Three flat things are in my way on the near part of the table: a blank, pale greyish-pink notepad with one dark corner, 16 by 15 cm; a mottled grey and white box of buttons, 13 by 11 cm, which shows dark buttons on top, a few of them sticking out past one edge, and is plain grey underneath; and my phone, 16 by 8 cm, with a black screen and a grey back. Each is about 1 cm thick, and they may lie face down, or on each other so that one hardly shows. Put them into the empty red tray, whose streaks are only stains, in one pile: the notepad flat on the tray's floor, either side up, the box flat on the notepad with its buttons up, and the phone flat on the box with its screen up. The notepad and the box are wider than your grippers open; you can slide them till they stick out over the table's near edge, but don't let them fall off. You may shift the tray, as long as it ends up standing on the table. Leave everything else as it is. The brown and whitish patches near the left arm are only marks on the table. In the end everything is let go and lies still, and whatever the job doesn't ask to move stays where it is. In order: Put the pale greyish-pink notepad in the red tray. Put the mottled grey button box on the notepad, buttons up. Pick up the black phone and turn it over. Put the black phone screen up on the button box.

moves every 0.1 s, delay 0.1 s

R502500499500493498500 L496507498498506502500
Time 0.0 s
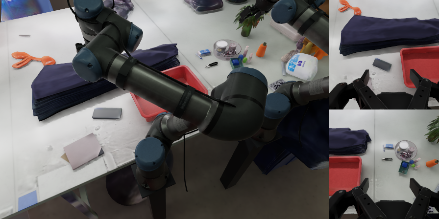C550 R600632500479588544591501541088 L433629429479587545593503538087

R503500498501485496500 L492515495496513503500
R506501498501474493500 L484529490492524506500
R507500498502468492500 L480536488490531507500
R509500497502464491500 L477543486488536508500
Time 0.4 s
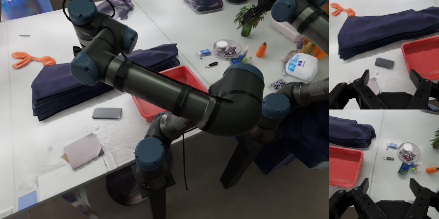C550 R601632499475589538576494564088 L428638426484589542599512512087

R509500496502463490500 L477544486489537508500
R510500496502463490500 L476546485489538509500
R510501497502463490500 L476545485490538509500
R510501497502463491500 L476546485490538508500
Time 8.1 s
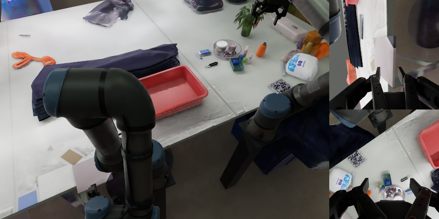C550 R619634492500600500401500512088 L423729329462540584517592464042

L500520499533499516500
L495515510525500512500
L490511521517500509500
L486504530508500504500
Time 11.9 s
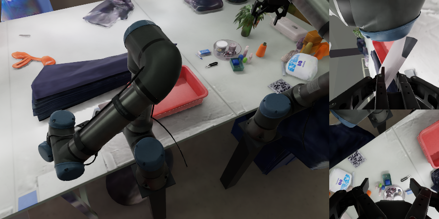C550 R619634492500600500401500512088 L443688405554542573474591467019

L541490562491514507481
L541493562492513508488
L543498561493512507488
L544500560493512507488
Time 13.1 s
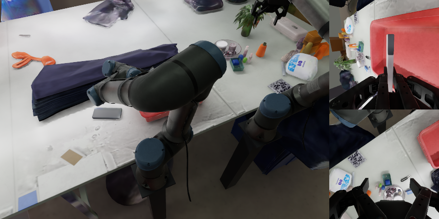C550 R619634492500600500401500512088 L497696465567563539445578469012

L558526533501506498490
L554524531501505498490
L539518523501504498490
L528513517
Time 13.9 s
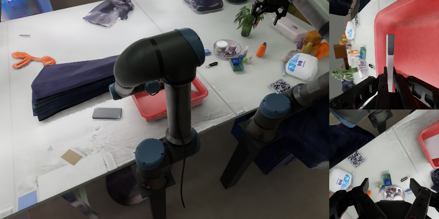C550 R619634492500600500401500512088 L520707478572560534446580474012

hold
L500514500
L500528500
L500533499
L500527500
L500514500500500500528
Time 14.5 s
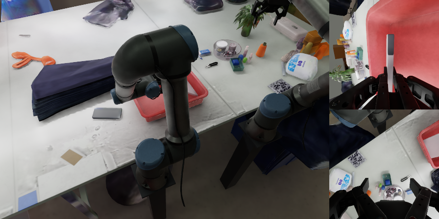C550 R619634492500600500401500512088 L520716479572560534446580474012

L500507499500500500528
L500501498499500500528
L500501499499500500518
L500500500500500500506
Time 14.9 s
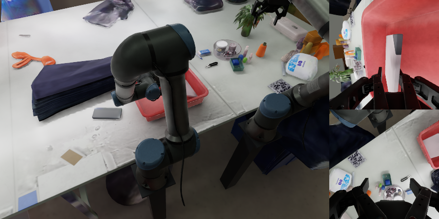C550 R619634492500600500401500512088 L520718478572560534446580473040

hold
hold
hold
hold
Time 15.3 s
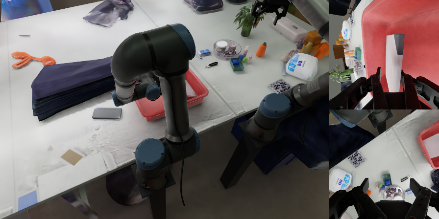C550 R619634492500600500401500512088 L520718479572560534446580474040

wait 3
L496508498498500503500
L492516496497500505500
L490521495496500507500
L490520496497500507500
L490519496497500507500
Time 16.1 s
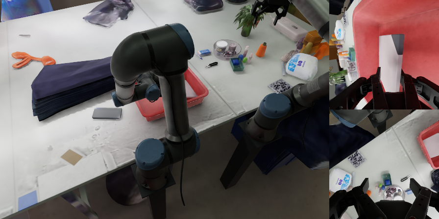C550 R619634492500600500401500512088 L517724477567567532440574471040

L491518495497500506500
L487512493498500504500
L482506491
L479501491
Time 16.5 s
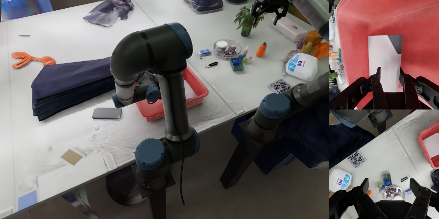C550 R619634492500600500401500512088 L512729474564571530436570469040

L481500492
L489499495
L495499498
hold
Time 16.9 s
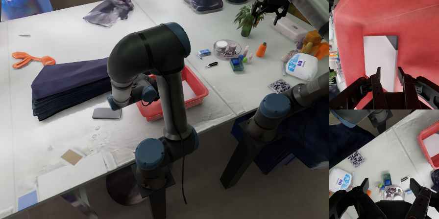C550 R619634492500600500401500512088 L508729472563571530436570469040

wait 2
R509513502500496500500 L494488498498498502500
R517525504500493500500 L489477496496495503500
R530546507500488500500 L479456493494490505500
R537556509500485500500 L474444491492486506500
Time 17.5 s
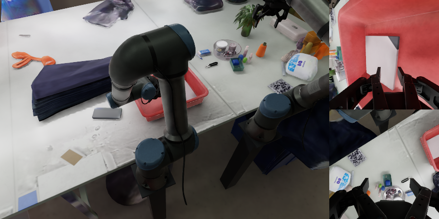C550 R624642494500600500400500504088 L504722471560575530436567462040

R543565510500482500500 L464438488490483507500
R544565510500482500500 L459441486489482507500
R544566510500482500500 L448451483489482508500
R544566510500482500500 L442457481488482508500
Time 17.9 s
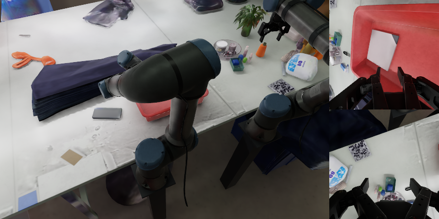C550 R640666498500600500402500481088 L490701466545584531441554440040

R543566510500482500500 L435472480488482508500
R542566510500482500500 L432480479489482508500
R540567510500484500500 L429492479489483507540
R539568509500486500500 L428496479490484507540
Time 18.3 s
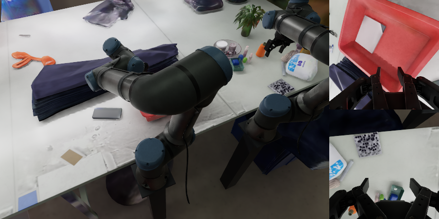C550 R655690502500600500409500460088 L465692458530592526452538421041

R535571508500489500500 L429505479489484507540
R532572507499491500500 L430509479489483507534
R526570506499494500500 L431519479489482507521
R523566505500496500500 L432525480489482508509
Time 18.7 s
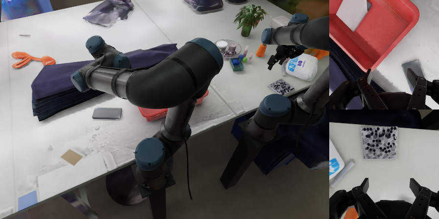C550 R667716505500600500414500449088 L439695450517597518468522408087

R516551502 L438536480488482508500
R511537501 L443542481488482507500
R505517500 L454544485490485506500
R502507500 L464543487492487505500
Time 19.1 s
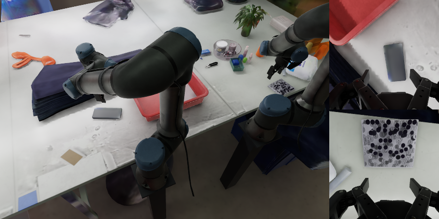C550 R672732506500600500415500448088 L418710443504600506488506401087

L477534492494491504500
L484525494496493503500
L493512497498497501500
L498505499
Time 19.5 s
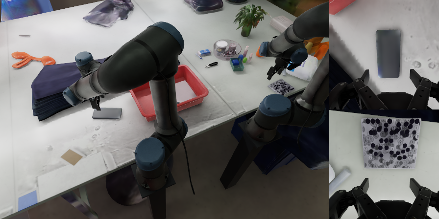C550 R672732506500600500415500448088 L411720441500600500497500400087

hold
hold
hold
R499511500
R499523500500501500500
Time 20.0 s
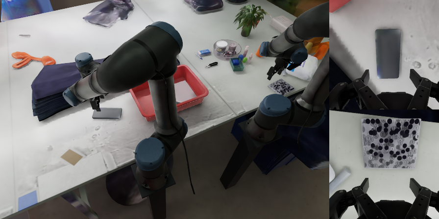C550 R672732506500600500415500448088 L411720440500600500497500400087

R501525495
R504518491
R506508482499492500500
R507504476499485500500
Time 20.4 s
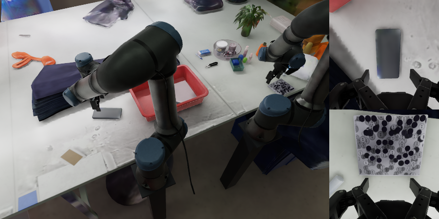C550 R673739503500600500416500446088 L411720441500600500497500400087

R507501473500481500500
R508500475501482500500
R507500481501485500500
R506499485500487500500
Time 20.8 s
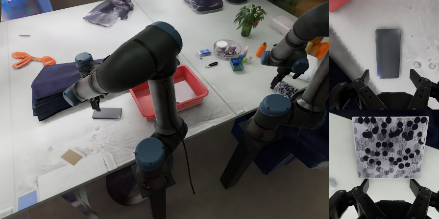C550 R676740493500600500431500428088 L411720441500600500497500400087

R503500492500494500500
R501500496
hold
hold
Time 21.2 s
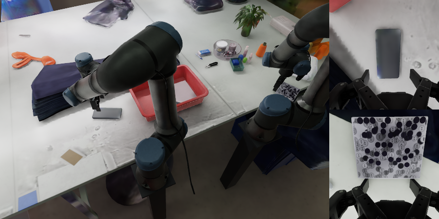C550 R676740491500600500435500424088 L411720441500600500497500400087

hold
R497484503
R494468506
R497460503502508504460
R501464497503515508460
